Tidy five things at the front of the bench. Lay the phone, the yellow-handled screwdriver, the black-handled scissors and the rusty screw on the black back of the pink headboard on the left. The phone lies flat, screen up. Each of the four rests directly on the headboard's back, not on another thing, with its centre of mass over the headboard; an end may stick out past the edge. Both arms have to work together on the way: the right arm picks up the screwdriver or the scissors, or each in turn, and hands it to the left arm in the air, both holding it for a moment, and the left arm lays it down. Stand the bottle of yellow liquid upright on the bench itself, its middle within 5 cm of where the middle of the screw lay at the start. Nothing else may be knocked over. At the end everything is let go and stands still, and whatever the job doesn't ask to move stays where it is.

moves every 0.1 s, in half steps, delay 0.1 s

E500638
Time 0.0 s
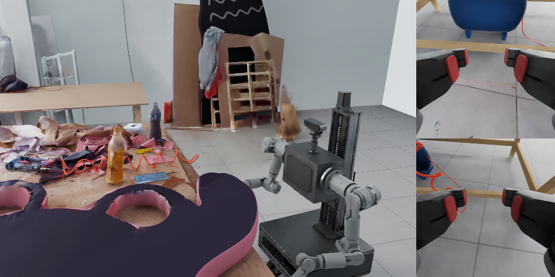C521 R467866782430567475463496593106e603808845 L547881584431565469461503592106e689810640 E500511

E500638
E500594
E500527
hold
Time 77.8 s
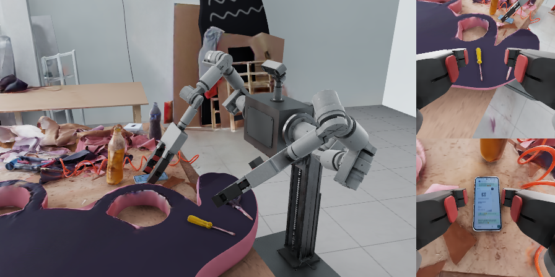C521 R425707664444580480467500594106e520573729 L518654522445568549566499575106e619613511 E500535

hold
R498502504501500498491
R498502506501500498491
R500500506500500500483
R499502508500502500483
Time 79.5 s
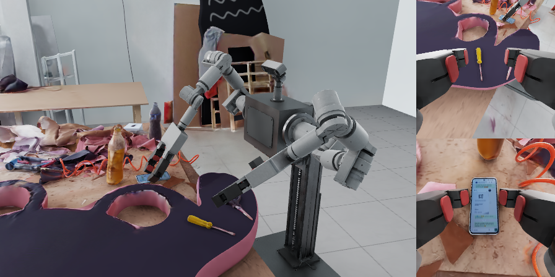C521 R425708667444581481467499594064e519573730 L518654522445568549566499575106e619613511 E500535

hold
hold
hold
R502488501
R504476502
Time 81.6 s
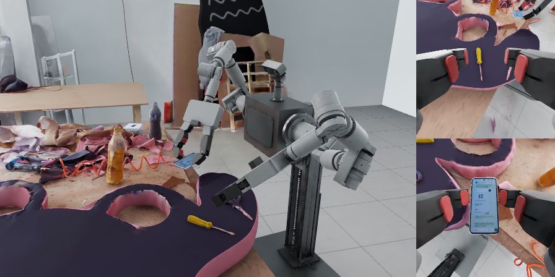C521 R477674637468581451416500554063e526560755 L518654522445568549566499575106e619613511 E500536

R586504430500466500490
R586504430500466500490
R580506432500466500490
R582506432501466498490
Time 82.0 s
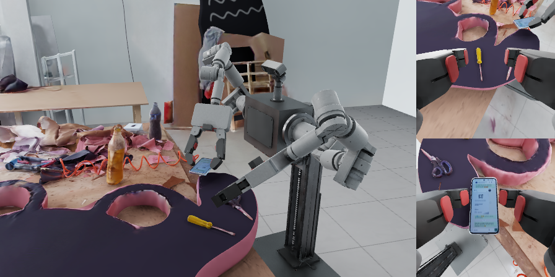C521 R495675622481581444405500531063e520563749 L518654522445568549566499575106e619613511 E500535

R565522447501474498490e485520459
R553536457500480500490e491520459
R529540477500490500490
R509540493
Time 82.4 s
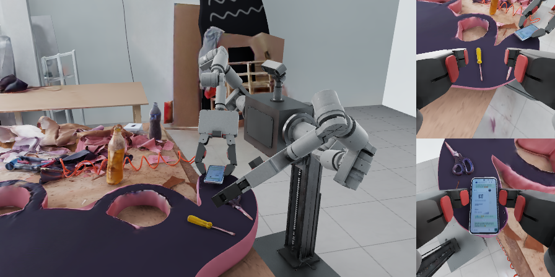C521 R508680611492581442401500514063e515567742 L518654522445568549566499575106e619613511 E500535

R502530501
R500518500
R500508500
hold
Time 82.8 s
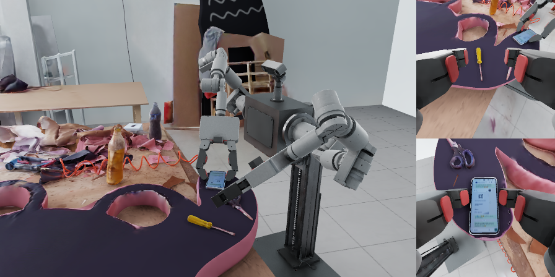C521 R508686611492581442401499513063e514569739 L518654522445568549566499575106e619613511 E500535

hold
hold
R500498500500500500540
R500494500500500500540
R500472500500500500540
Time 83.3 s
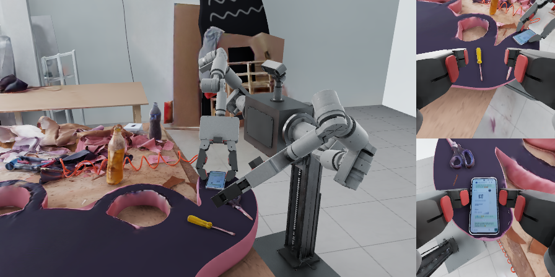C521 R508685611492581442401499513079e514569740 L518654522445568549566499575106e619613511 E500535

R500450500500500500514
R491422507497504501508
R478402510495508502500
R447422528488524508500
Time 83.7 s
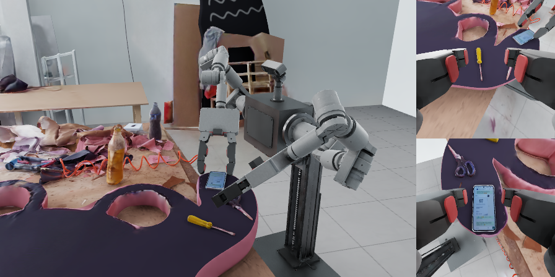C521 R507673612491580441401499515106e518566744 L518654522445568549566499575106e619613511 E500535

R421450545483536510500
R405466551479540513500
R403480555477542514500e616478533
R401480554477542514500e626490514
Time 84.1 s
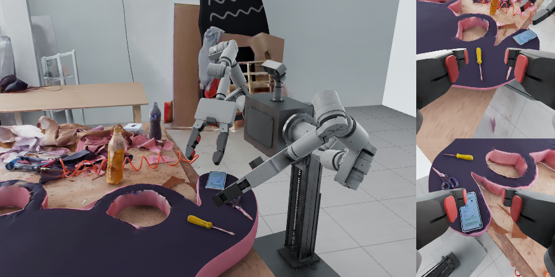C521 R491663620470571436408496540106e533560754 L518654522445568549566499575106e619613511 E500536

R402480552479542513500
R407488552479540513500
R403490557481538514500
R403486550483534515500
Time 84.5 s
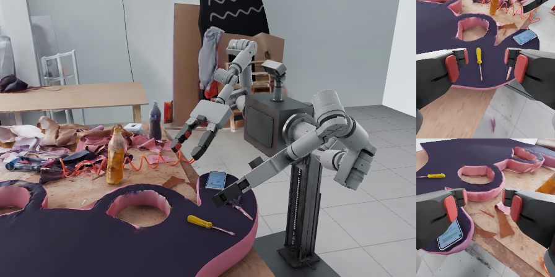C521 R471661632445557439425497566106e557561752 L518654522445568549566499575106e619613511 E500536

R401494554485534515500
R403498555485530515500
R403502557488528514500
R403504557489528515500
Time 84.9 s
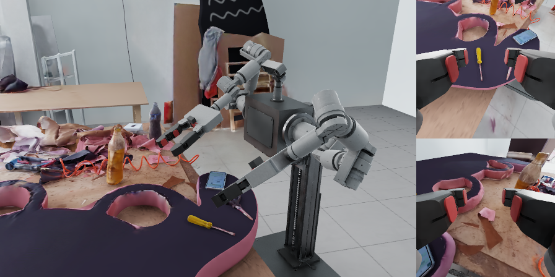C521 R450660643427544448442499581106e569569739 L518654522445568549566499575106e619613511 E500536

R405508556489528515500
R383510579489534517500e362492451
R378516590489534515500e357506449
R409514562491524511500
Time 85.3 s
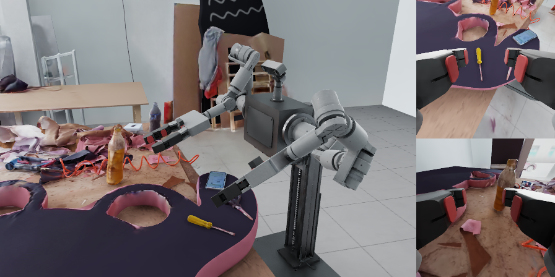C521 R429661655414531461459500591106e554570729 L518654522445568549566499575106e619613511 E500535

R428510542494518508500
R449506529495512507500e428518481
R466508520498510506500e432514491
R482500512498506504500
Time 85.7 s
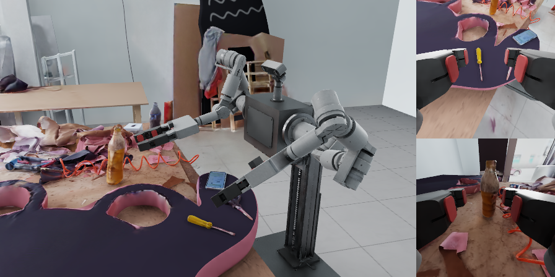C521 R415662664407524471471503596106e536574723 L518654522445568549566499575106e619613511 E500535

R497502503
hold
hold
hold
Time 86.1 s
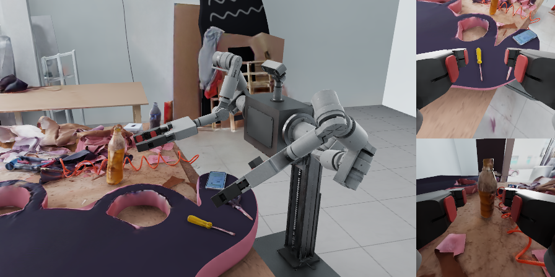C521 R415663664407524471471503596106e531575722 L518654522445568549566499575106e619613511 E500535

hold
R489508500498500504500
R478516500499498508500
R464528498496498514500e420556464
R451530497495500517500e392580462
R451534493496500514500
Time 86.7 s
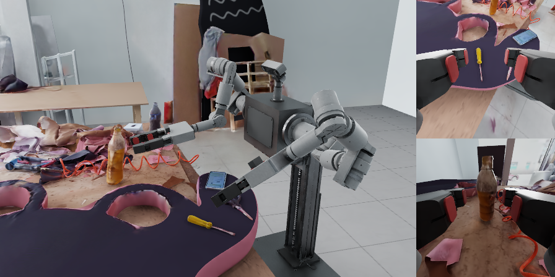C521 R409666663406516470470503595106e523583717 L518654522445568549566499575106e619613511 E500535

R451524493498500510500
R455516488e427538513
R456504486e420524532
R460502492
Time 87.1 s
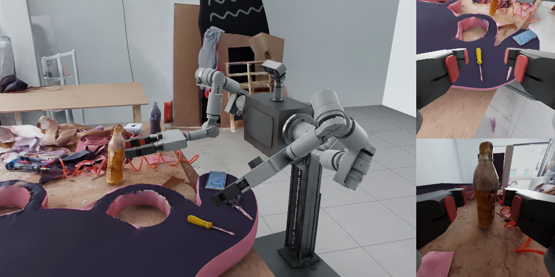C521 R399670661405510470470503595106e508594715 L518654522445568549566499575106e619613511 E500535

R466502493
R476500494e453516526
R484500496e448516532
R488500502
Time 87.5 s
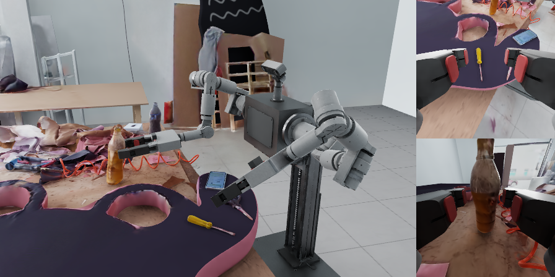C521 R392670660405509470470503595106e499596720 L518654522445568549566499575106e619613511 E500535

hold
hold
hold
R500500500499500502460
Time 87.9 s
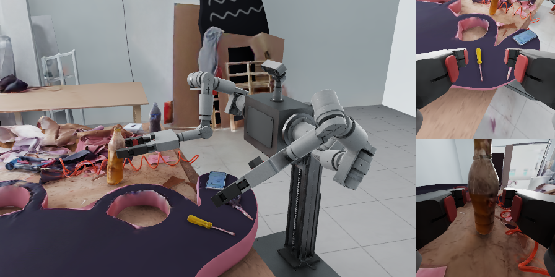C521 R391670660405509471471503596106e496597721 L518654522445568549566499575106e619613511 E500535

R501500498499500502460
R500500500500500500460
R500498500500500500460
R500500500500500500460
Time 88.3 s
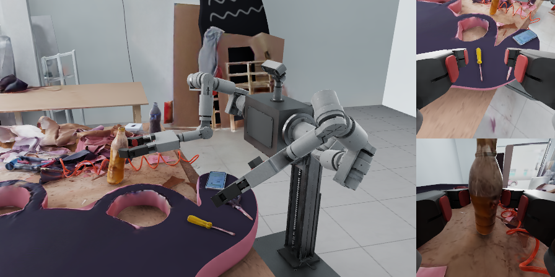C521 R392670660405509470470503595055e496597721 L518654522445568549566499575106e619613511 E500535

R500500500500500500460
R500498500500500500460
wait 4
R500488500
R500474500
R525464513500486500490e478462558
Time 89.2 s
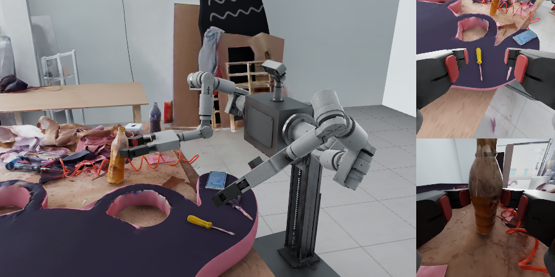C521 R392670659405510470470503595054e496596723 L518654522445568549566499575106e619613511 E500535

R548458524500470500490e470446594
R565468536497460501490
R577486543497452501490
R584494542498450499490
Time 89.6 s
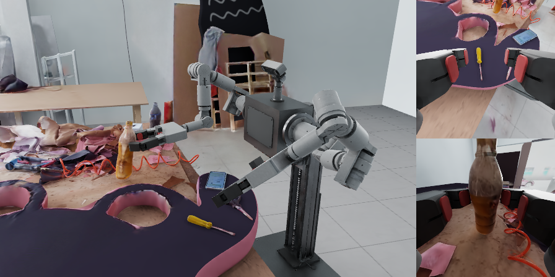C521 R406664665417510444444503583054e490587742 L518654522445568549566499575106e619613511 E500535

R582500547500452500490
R587496541500450500490e479492639
R587496541500450500490e491494635
R586498543500450500490
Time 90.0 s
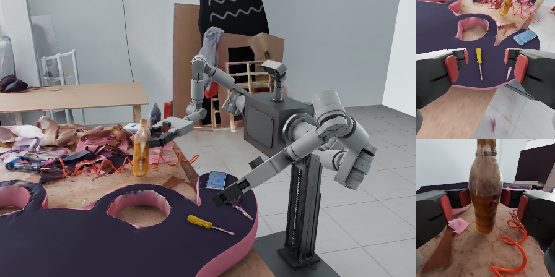C521 R423664675442511419419503558054e486585766 L518654522445568549566499575106e619613511 E500535

R585498544500450500490
R592502538500450500490
R586500542500450500490e486526548
R582508538500454500490e479534539
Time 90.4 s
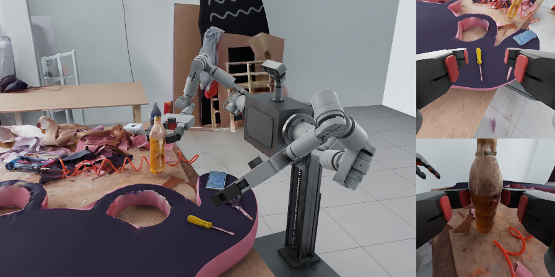C521 R439665683471511405404503529054e484587779 L518654522445568549566499575106e618613511 E500535

R570514535500458500490
R542522519498476499490
R512534507500494500490
R502522501
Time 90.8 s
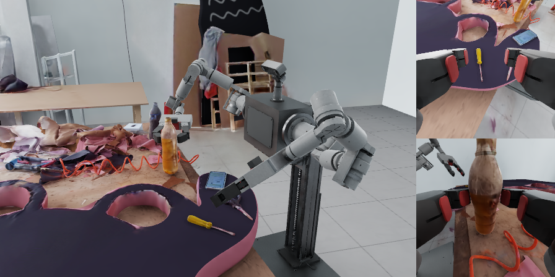C521 R450669689493511401400503507054e480594783 L517654522445568549566499575106e618613511 E500535

R500512500
R500506500
R500502500
hold
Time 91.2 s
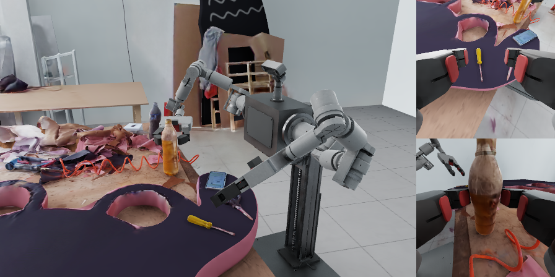C521 R450670689493510401400503507054e478597783 L517654522445568549566499575106e618613511 E500535

hold
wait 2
R500500500500500500540
R500500500500500500540
R500500500500500500540
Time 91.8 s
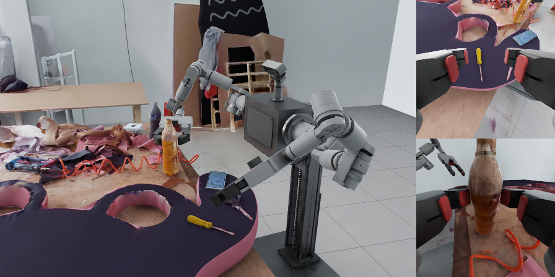C521 R450670689493510401400503507086e478597783 L517654522445568549566499575106e618613511 E500535

R500500500500500500524
R500500500500500500531
R500500500500500500511
hold
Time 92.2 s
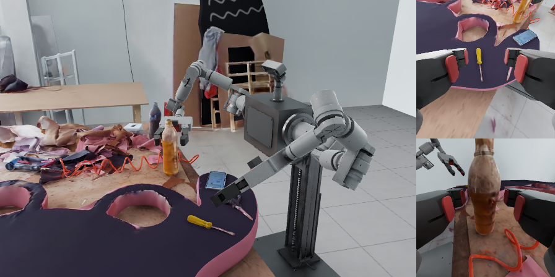C521 R450671689493510401400503507106e478597783 L517654522445568549566499575106e618613511 E500535

hold
hold
hold
hold
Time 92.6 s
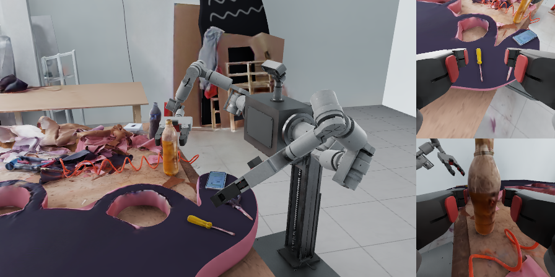C521 R450671689493510401400503507106e478597784 L517654522445568549566499575106e618613511 E500535

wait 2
R502498516
R502498531
R504492549
R503486560
R506480565
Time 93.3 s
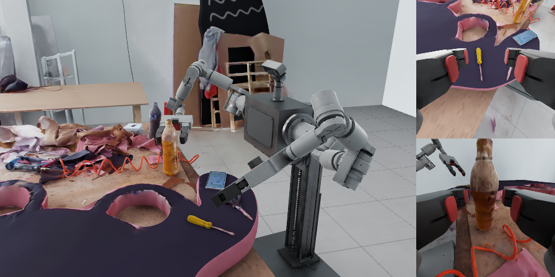C521 R451669696494510401400503507106e479597788 L518654522445568549566499575106e618613511 E500535

R505478567
R505478567
R504480569
R503488540
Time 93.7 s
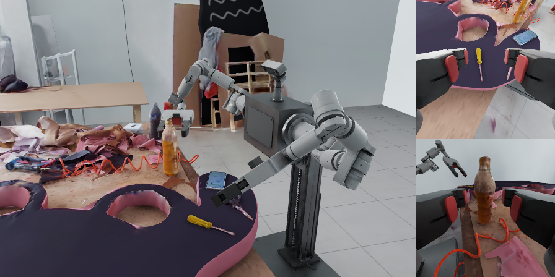C521 R451665710493510401400503507106e482596795 L518654522445568549566499575106e618613511 E500535

R502496512
hold
hold
hold
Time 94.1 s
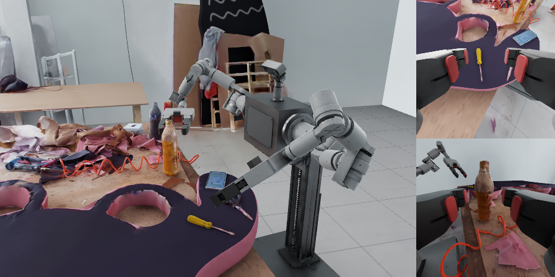C521 R452665715493510401400503508106e483597798 L517654523445568549566499575106e618613511 E500535

hold
hold
hold
hold
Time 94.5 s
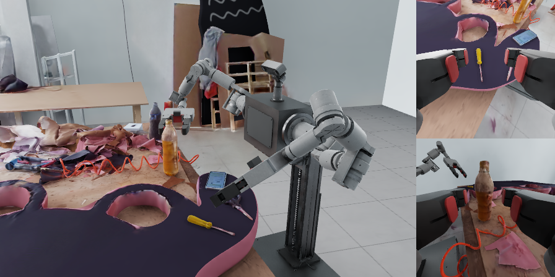C521 R452665715493510401400503508106e483597798 L517654523445568549566499575106e618613511 E500535

hold
hold
hold
hold
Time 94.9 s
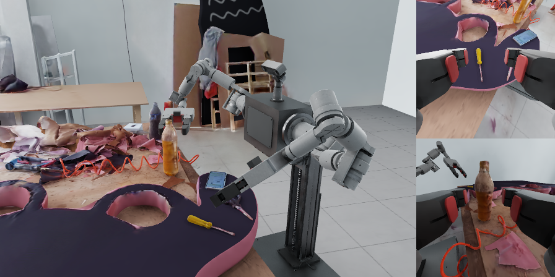C521 R452665715493510401400503508106e483597798 L517654523445568549566499575106e618613511 E500535

hold
hold
hold
hold
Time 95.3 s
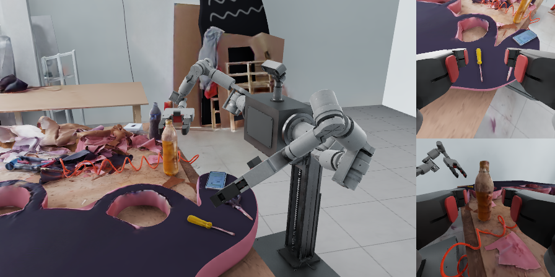C521 R452665715493510401400503508106e484597798 L517654523445568549566499575106e618613511 E500535

done
